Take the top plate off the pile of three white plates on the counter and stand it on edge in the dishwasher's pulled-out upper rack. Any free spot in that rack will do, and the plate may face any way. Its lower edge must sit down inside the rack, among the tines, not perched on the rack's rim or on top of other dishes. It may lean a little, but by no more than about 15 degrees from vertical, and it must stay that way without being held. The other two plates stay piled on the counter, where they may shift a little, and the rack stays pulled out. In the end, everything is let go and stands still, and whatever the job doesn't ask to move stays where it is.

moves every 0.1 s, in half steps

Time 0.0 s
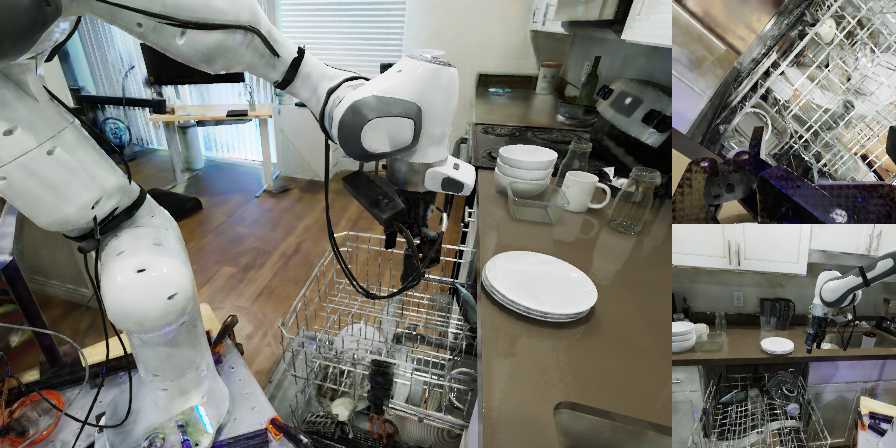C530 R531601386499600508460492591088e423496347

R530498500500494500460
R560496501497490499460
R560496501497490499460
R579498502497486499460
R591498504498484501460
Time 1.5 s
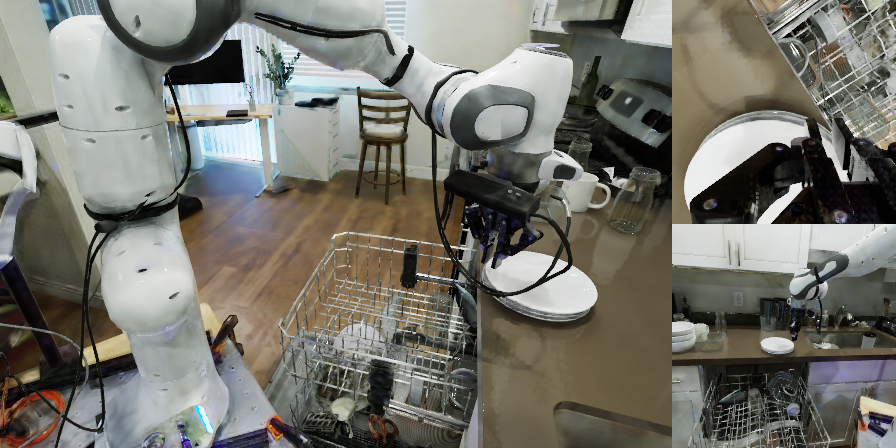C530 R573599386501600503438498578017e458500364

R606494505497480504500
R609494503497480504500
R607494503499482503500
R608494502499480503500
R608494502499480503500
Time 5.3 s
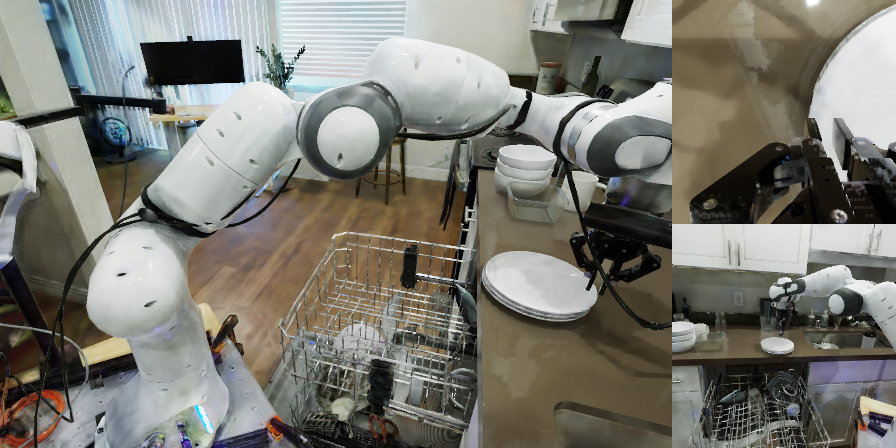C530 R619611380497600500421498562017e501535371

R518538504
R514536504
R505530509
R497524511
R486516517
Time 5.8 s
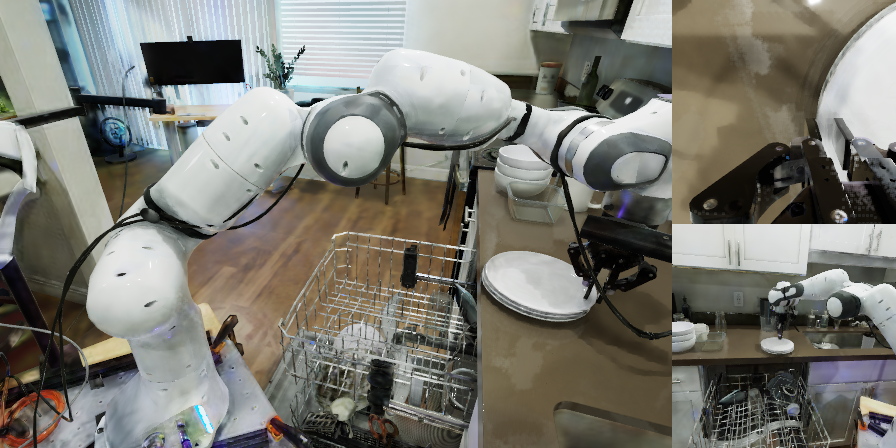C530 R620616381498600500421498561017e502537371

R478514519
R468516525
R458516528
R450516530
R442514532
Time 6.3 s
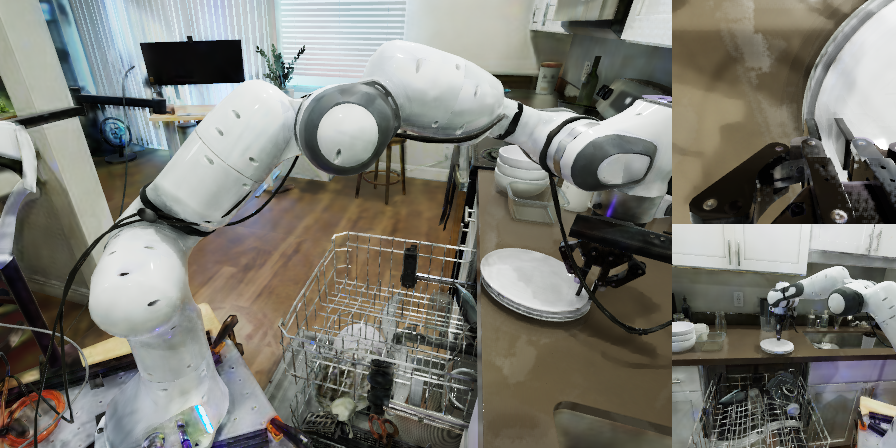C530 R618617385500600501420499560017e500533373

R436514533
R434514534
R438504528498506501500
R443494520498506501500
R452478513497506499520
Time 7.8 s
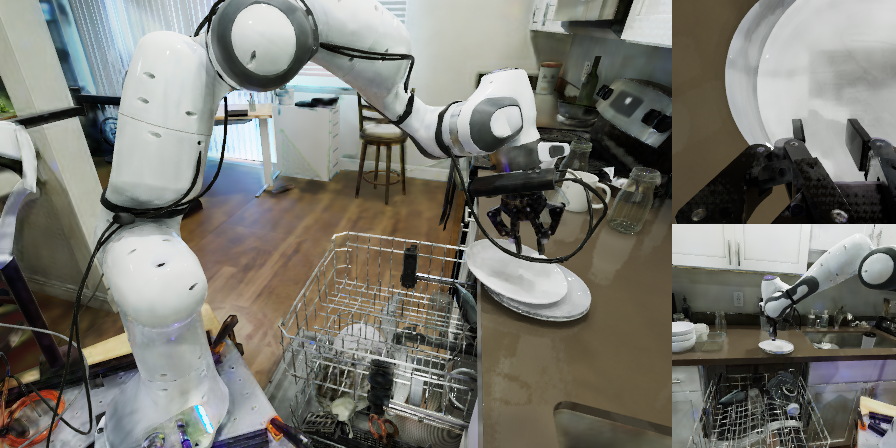C530 R597604403529592473427539555036e471509380

R393484550473500455500
R394490552475498455500
R397494550476498456500
R400498546478498455500
R423500527485500469500
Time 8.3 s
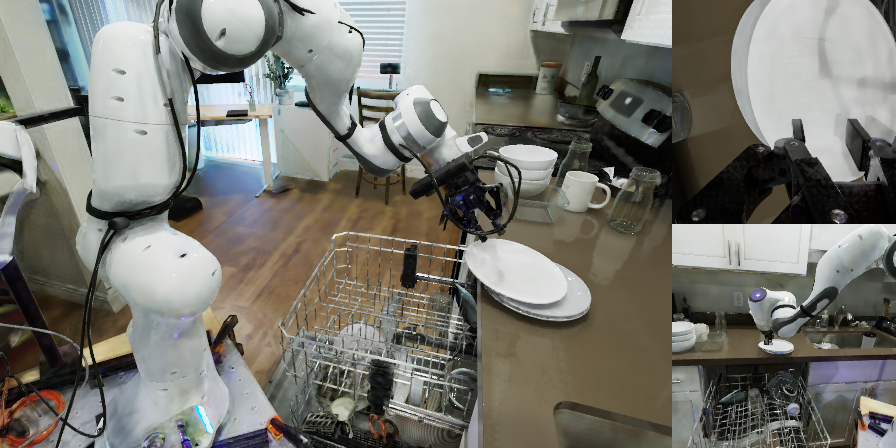C530 R583602415552573457441568544036e459504381

R429502521486500471500
R438500516484500472500
R441500517484498472500
R447512516486498476500
R458520512489498481500
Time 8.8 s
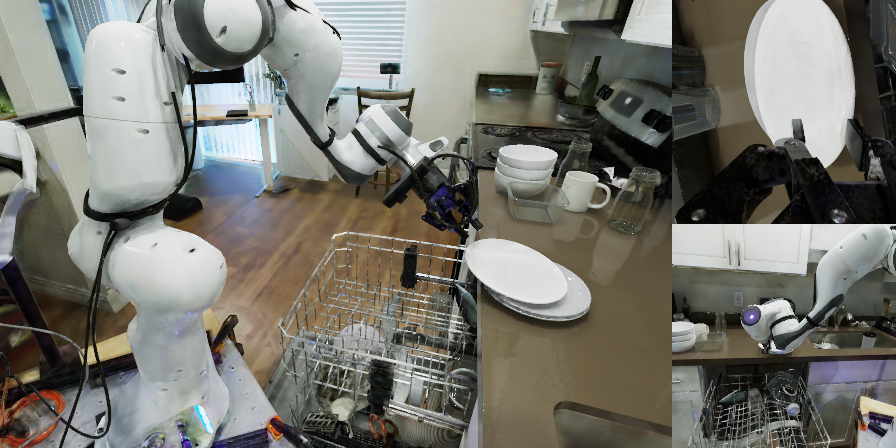C530 R574603419563559449453581536036e456504384

R470526503493498483500
R478526501494498485500
R482526501495498487500
R481524503493498488500
R481524503493496488500
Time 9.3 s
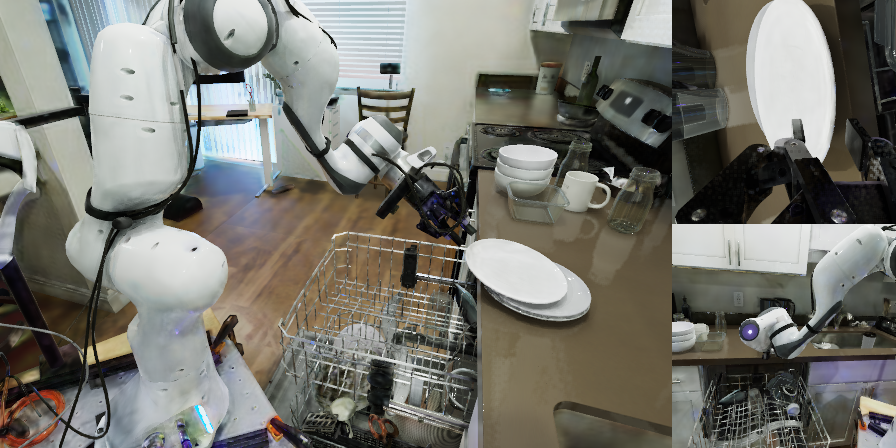C530 R573607419566552446458585532036e456505387

R481522506493496488500
R482518505497496490500
R483512503499498494500
R485506502500498496500
R487502501502496495500
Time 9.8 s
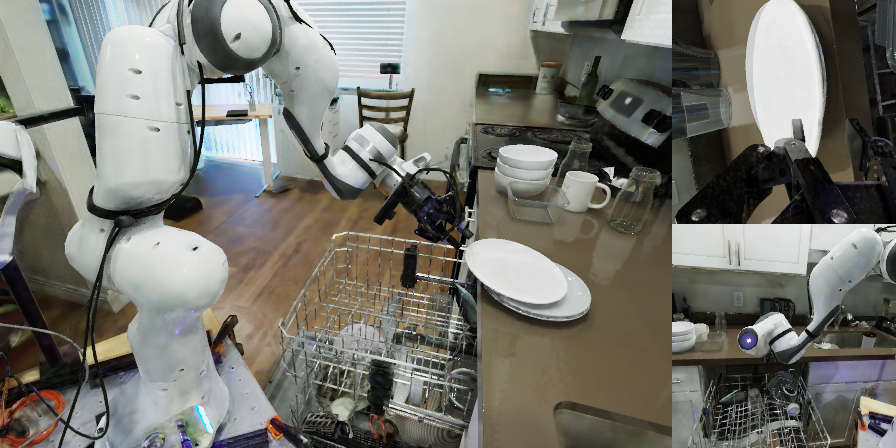C530 R572609420567549445461587530036e457506390

R488502502502496495500
R486502503502496495500
R485504502
R487502498
R491498496
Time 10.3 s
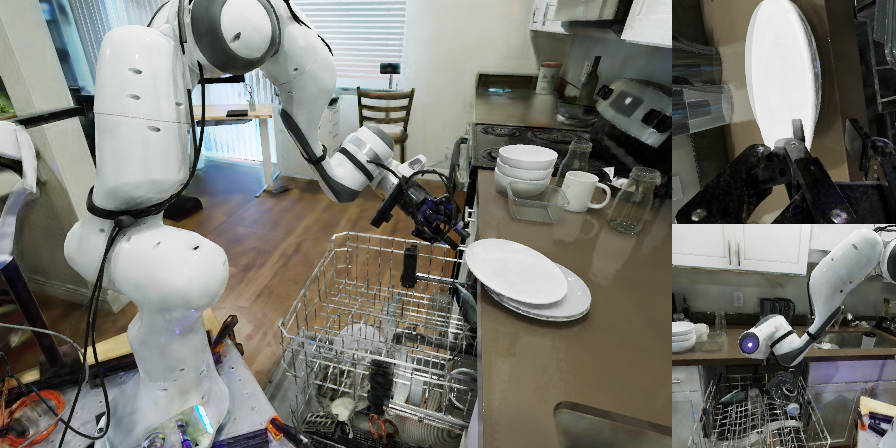C530 R571610421569548446462588530036e456506390

R495494496
R497494495
R500494496
hold
hold
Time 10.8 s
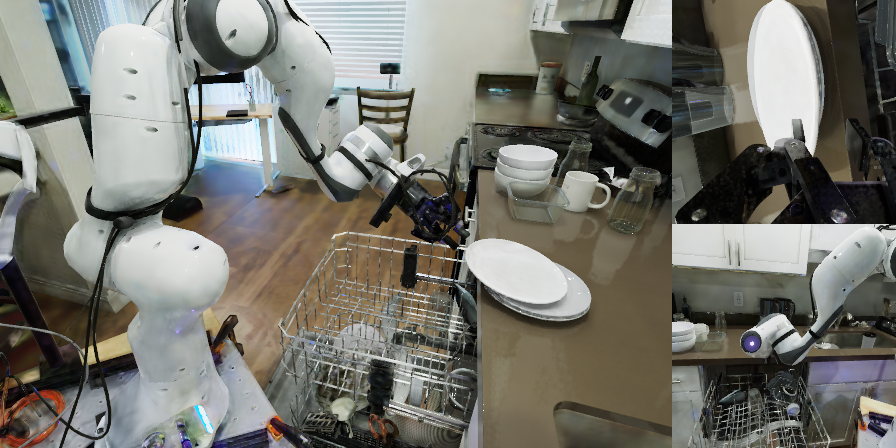C530 R570609420569548446463588530036e456505389

R501502502
R502504503
R502504503
R502502503
R504502503
R504502503
R504502503
R514510492
R524514485502500503500
R525516484
R527518483
R528516484502498503500
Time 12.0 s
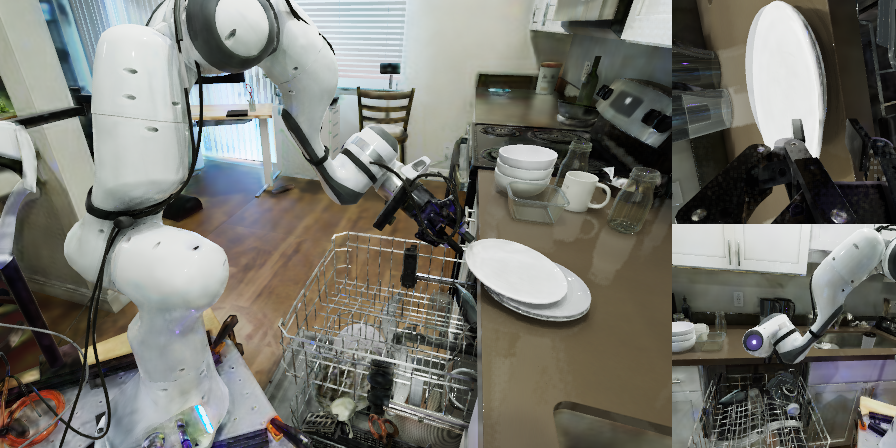C530 R573610417569549447462587531036e456506389

R527516487
R525516488504498503500
R521512493
R521512493
R521512493
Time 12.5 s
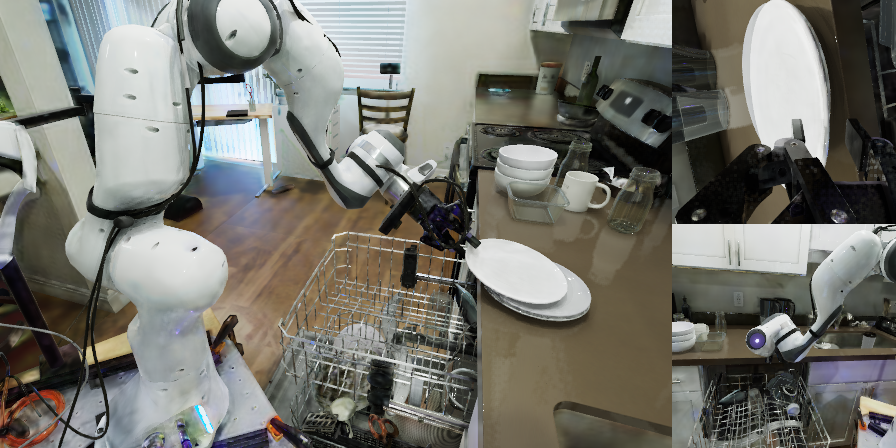C530 R575612415569551448461586532036e457506388

R519512494
R518512495
R519512497
R516510500501500502492
R516508500501500502492
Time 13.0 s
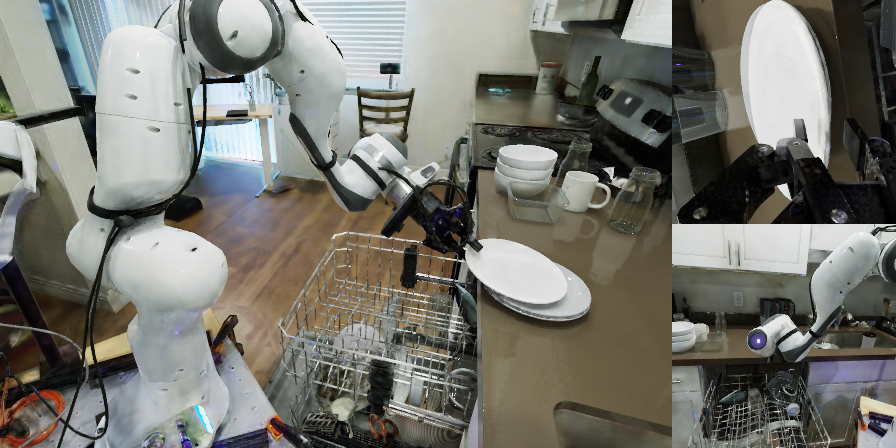C530 R576613414569551448461586532031e458506389

R514506501500500500495
R514504501
R514504504
R514504504
R514504504
R509504504
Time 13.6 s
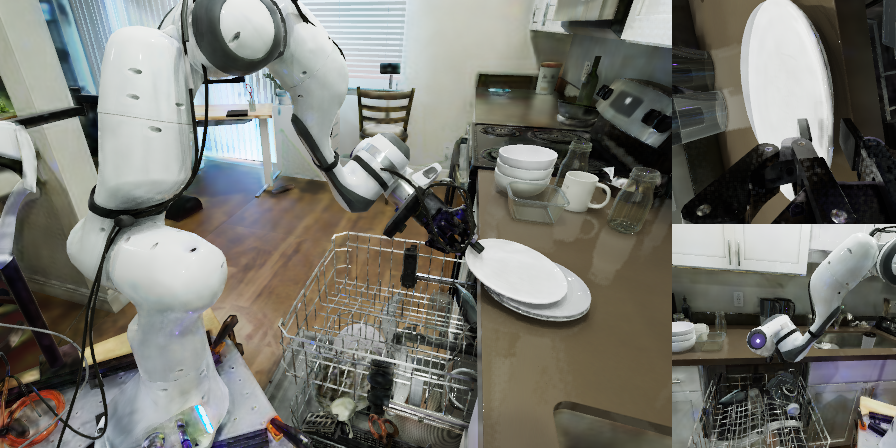C530 R578614414569551448461586532028e459507389

R505502504
R502502503
R499500503501500502491
R497498499501500502491
R497498499500500500494
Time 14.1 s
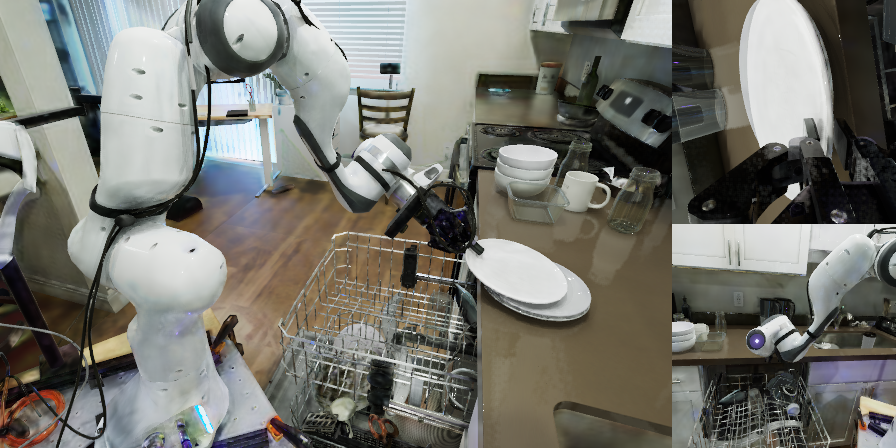C530 R578614414569551448461586532019e460507390

R496498497
R496498497
R496498497
R496498497
R496498497
R496498497
R496498497
R496498497500500500481
R496498497500500500481
R496498497500500500485
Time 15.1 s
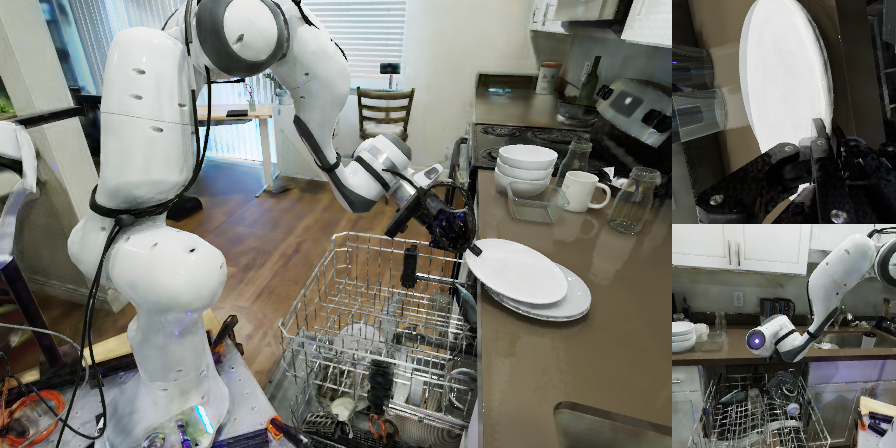C530 R578614414569551448461586532006e460507390

R496498497500500500495
R496498497500500500495
R496498497500500500495
hold
hold
hold
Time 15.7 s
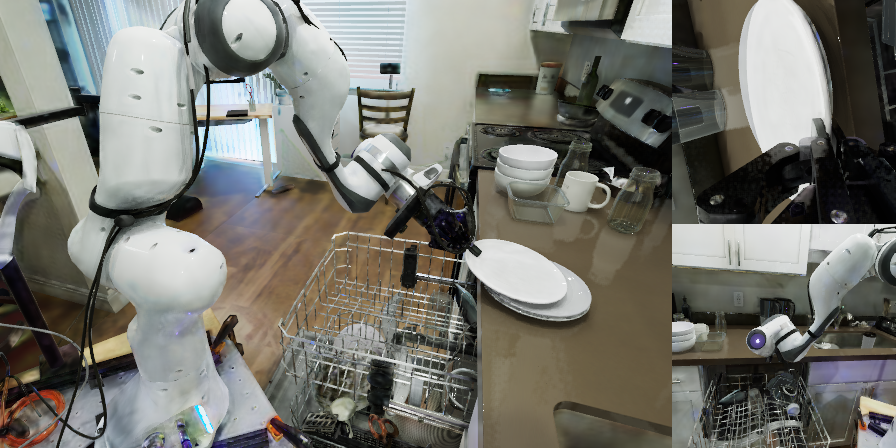C530 R578614414569551448461586533006e459507389

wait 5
R493472504
R485446506
R454420516505498509495
R428398522506498515495
R405408523510498522495
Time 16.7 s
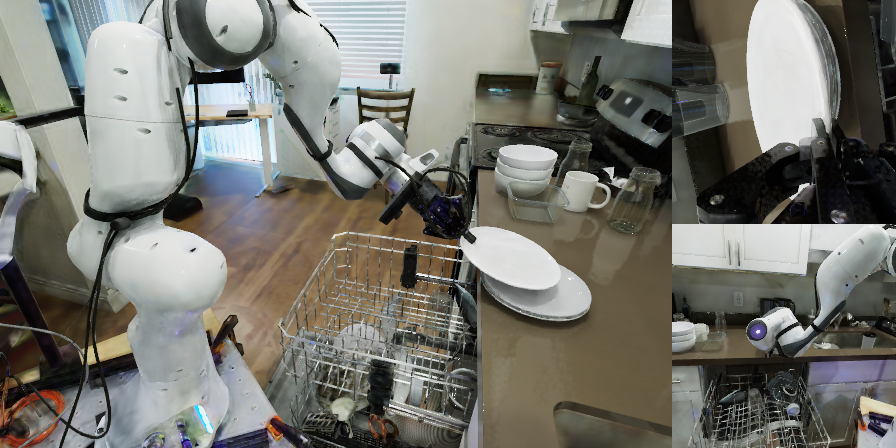C530 R573605417568555451457584533006e455503383

R395426521512498525495
R392446519513496527495
R418468509510498522495
R421472510510498522495
R418474513509498525495
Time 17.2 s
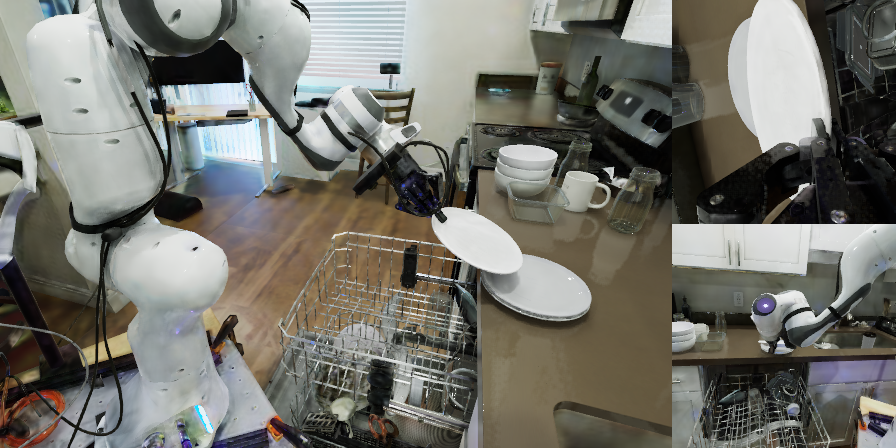C530 R557597421561567458444574538006e446497369

R410470520511498528495
R427472517510498522495
R425476521512496525495
R418482520514496529495
R420486521515496531495
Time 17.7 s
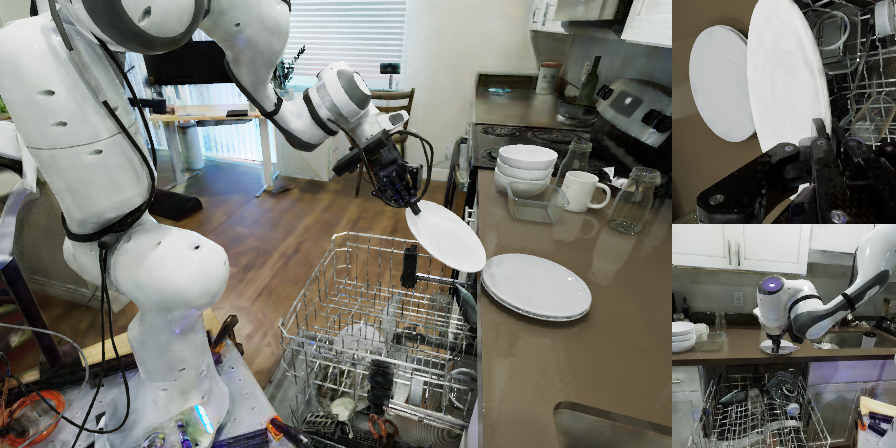C530 R542594425550579465432561541006e441496361

R413492525518494536495
R410500527521492541495
R412514526522490545495
R418524525523490546495
R431538524526490547495
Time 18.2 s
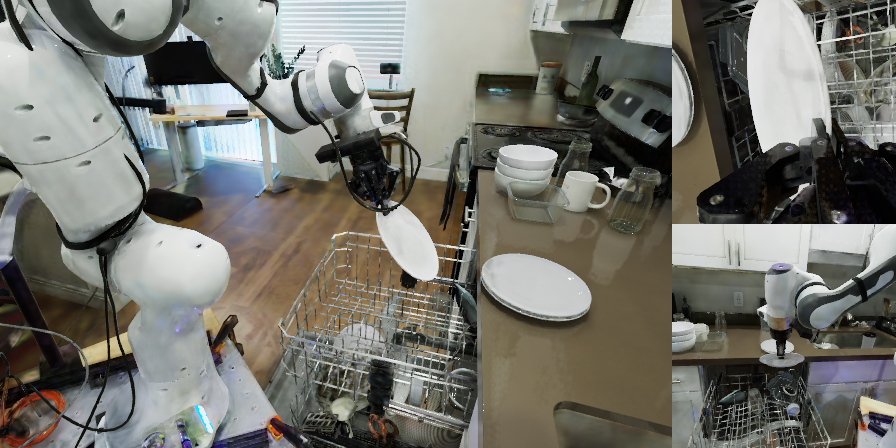C530 R526597429529593477417536542006e439495354

R441548526529490548495
R454558528531490547495
R459564529531492547495
R469574531531492547495
R479582532530492545495
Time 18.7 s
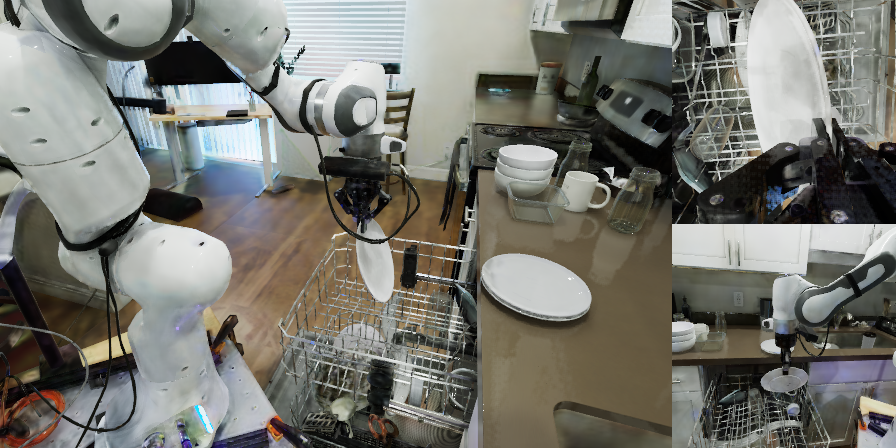C530 R514609431498600494408500538006e441496353

R496588530526492543495
R508586527522494536495
R519578526518496529495
R526552527513500516495
R533540527510502510495
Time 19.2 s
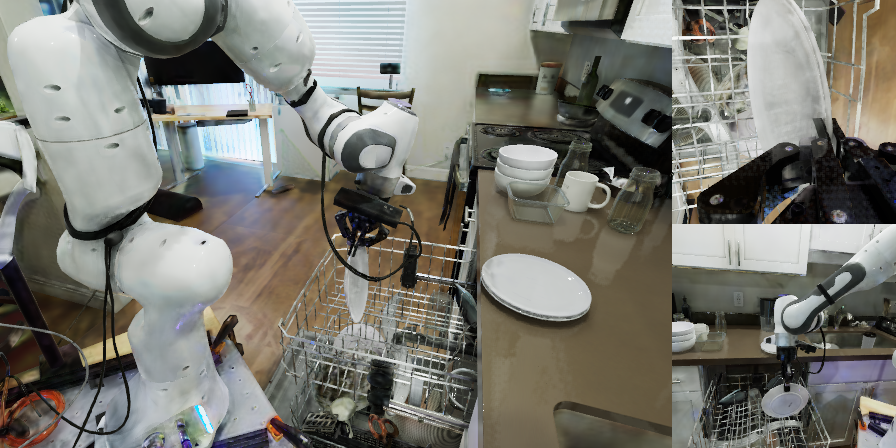C530 R510624431474597504409474531006e447497364

R534530529509502509495
R533526527509502509495
R533524523508504507495
R532520521507504508495
R531518519506504506495
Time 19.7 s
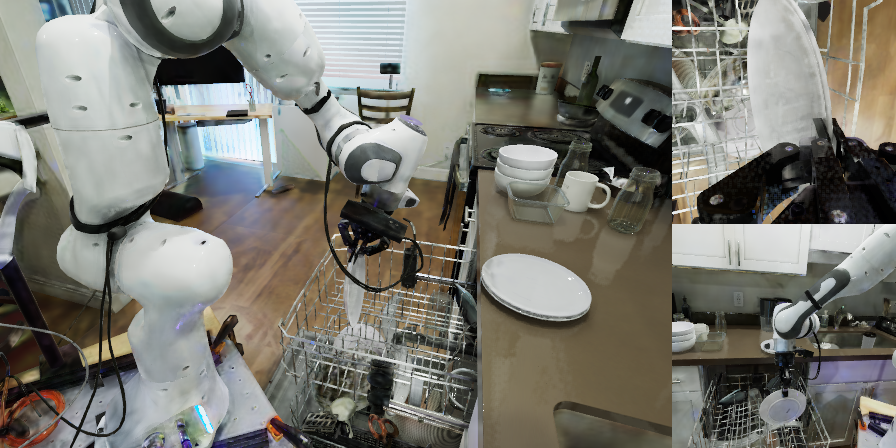C530 R510630432469595508410468528006e449498371

R532514517504504507495
R531514515505504509495
R530512513505504509495
R532508512506506506495
R530502513504506503495
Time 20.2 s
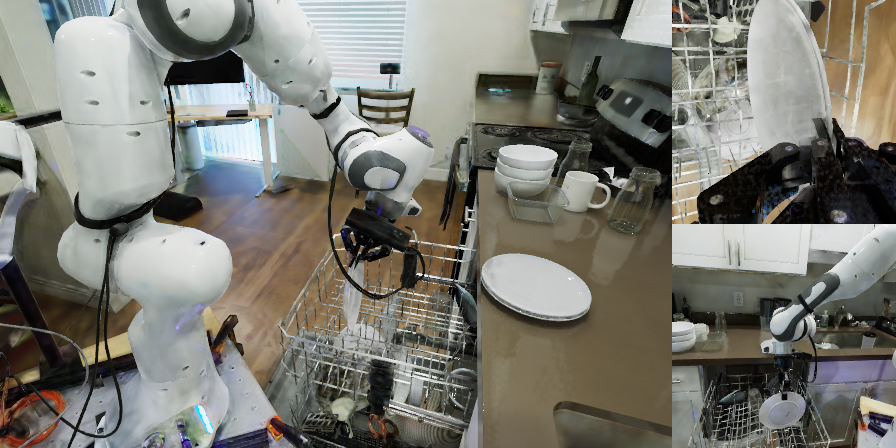C530 R510634432465593509411464527006e451500376

R528496514503506501495
R528492517503506501495
R528492517503506501495
R527492515503506501495
R523494512
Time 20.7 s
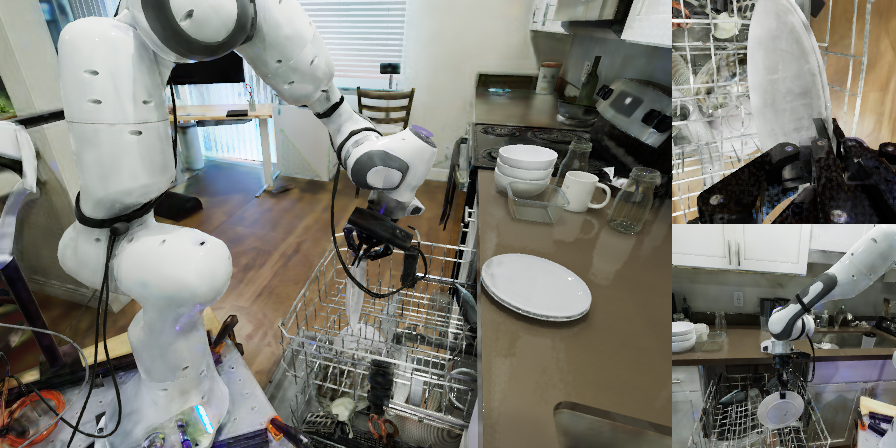C530 R512633434465593511411463528006e452500377

R517498506
R508502502
hold
hold
hold
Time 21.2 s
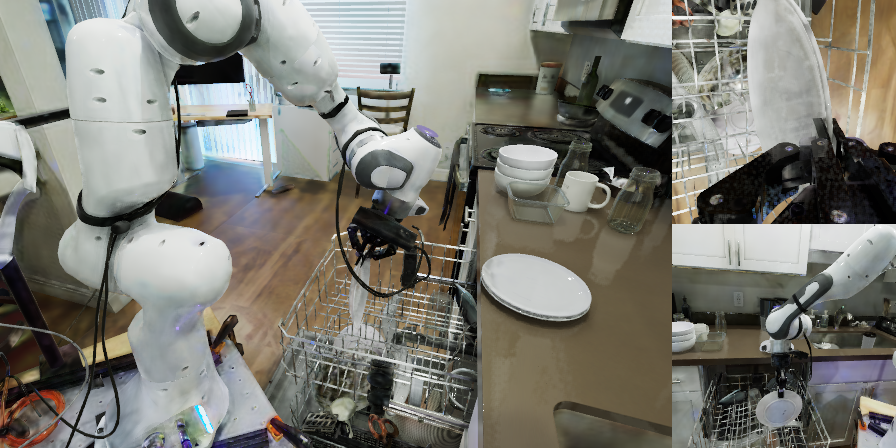C530 R514633434465593511412463529006e453501380

hold
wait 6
R497516502500502500495
R496534505500506500495
R495562503
R500588500
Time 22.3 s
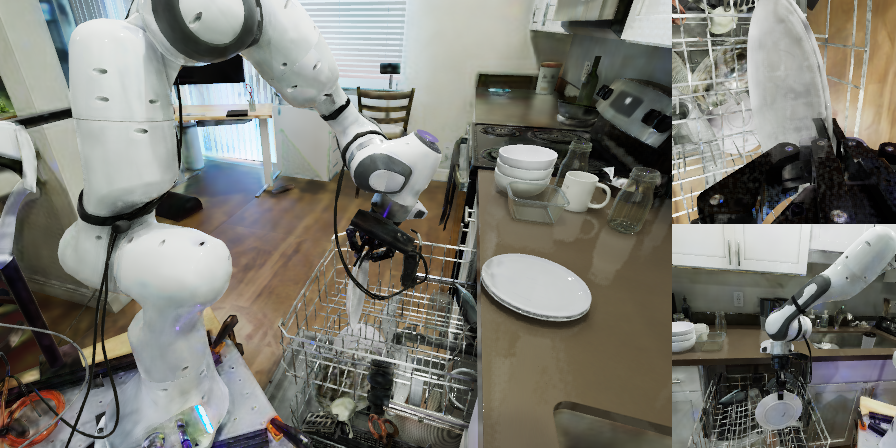C530 R513636435463592513413461530006e453502382

R505610497
R509614495
R510594494
R513580495
R515566498
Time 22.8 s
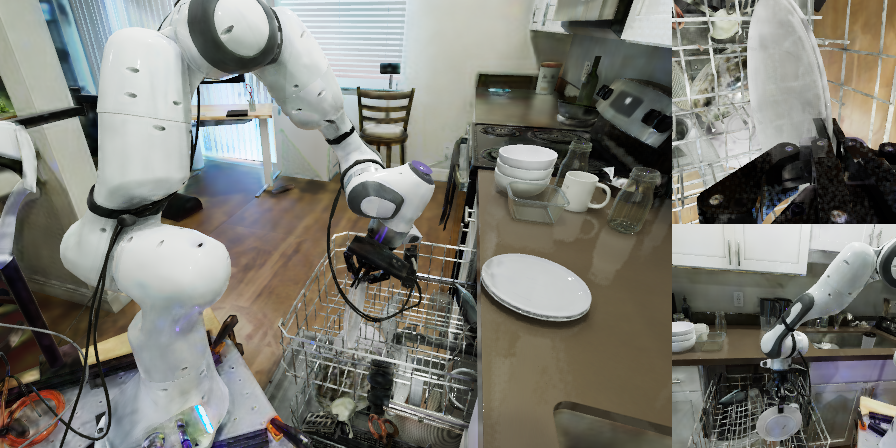C530 R512651435463592512413461531006e457507392

R517556502
R516546500
R515542498
R515538498
R513536499
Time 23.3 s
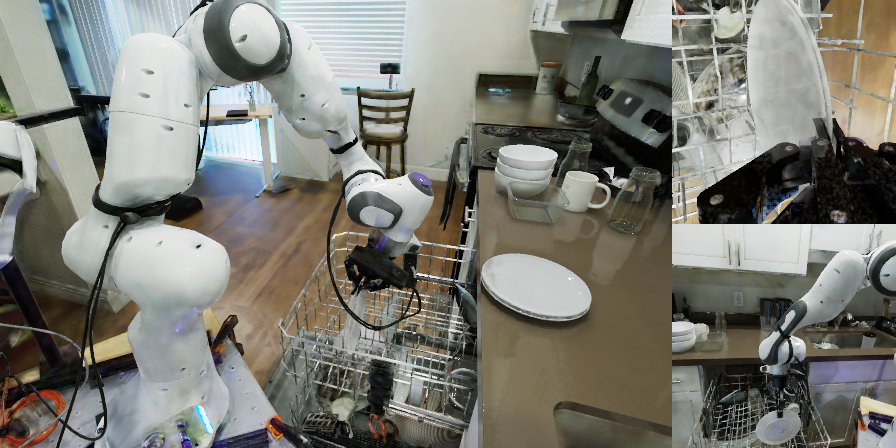C530 R513657435463592512413461531006e460511396

R512530498
R511532499
R511532499
R511534499
R510532497
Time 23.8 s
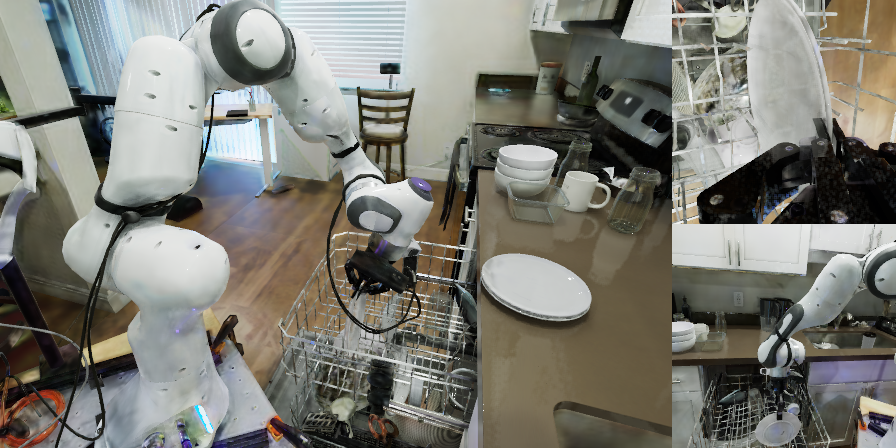C530 R513660435463592512413461531006e461512398

R511526496
R511522496
R510518497
R510516497
R508516498
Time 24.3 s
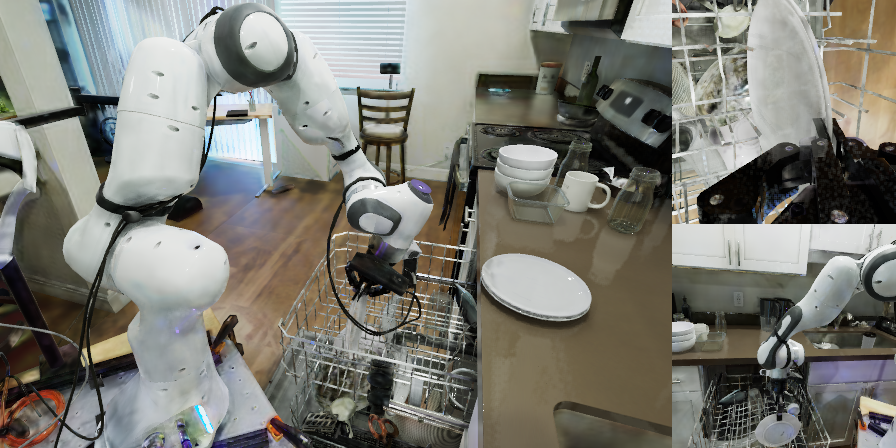C530 R513662435464592512413462531006e461513399

R508514498
R505510497
R503506498
hold
hold
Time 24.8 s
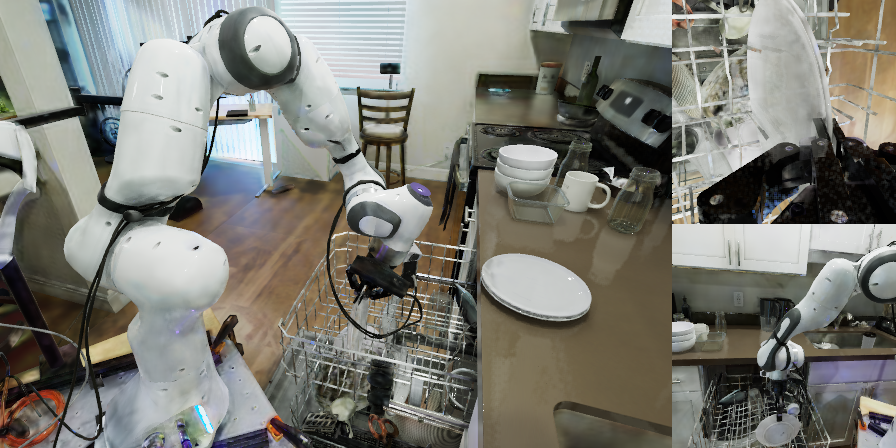C530 R514663434465593512412463531006e462514400

hold
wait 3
R498498501501500502540
R498498501501500502540
R498498501501500502540
R495500498501500502534
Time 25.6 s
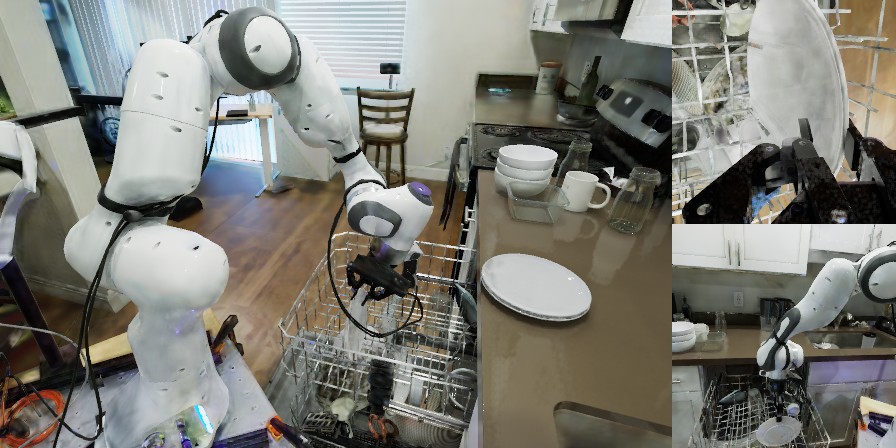C530 R515663435465593512412463531032e462514400

R494500497501500502525
R494500497501500502516
R495500496500500500507
R495500496
R495500496
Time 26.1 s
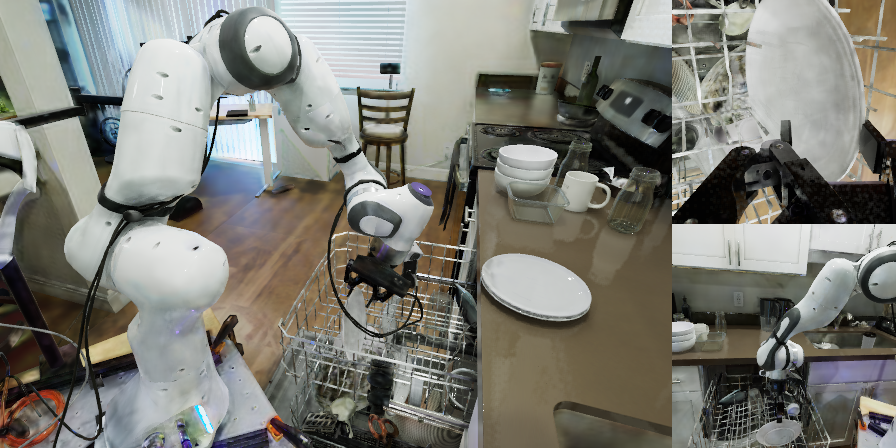C530 R515663435465593512412463531053e462514399

R495500496
R495500496
R496500497
hold
hold
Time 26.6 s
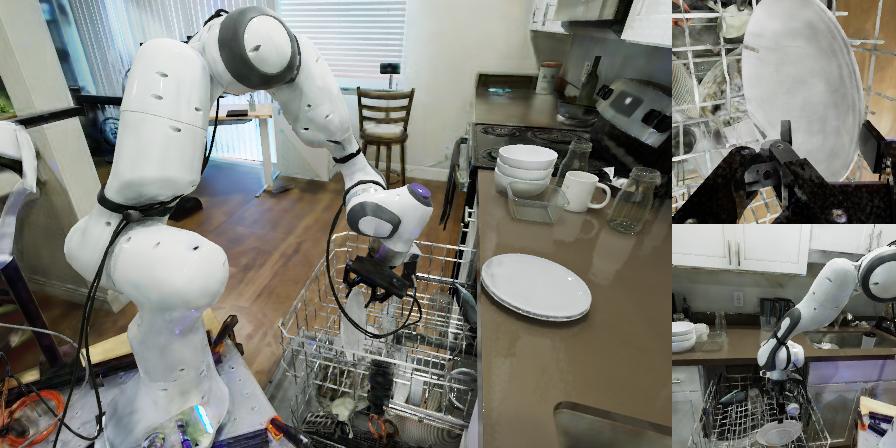C530 R514663435465593512413462531053e462513399

R511476499
R519456497
R523420492500500500536
R523392487498500501536
R515370490497502502533
